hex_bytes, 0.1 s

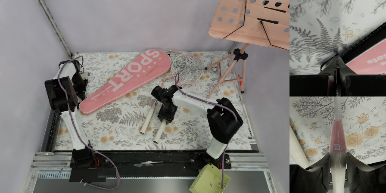R 86 896 374, 3 100 9, 91 1 -41, 26. L -402 933 546, 1 100 -6, 100 -1 -1, 0. Camera 955, -2 86 51, 100 3 0

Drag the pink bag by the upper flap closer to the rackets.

800800800800800800FFF79F84D808800800800FFF
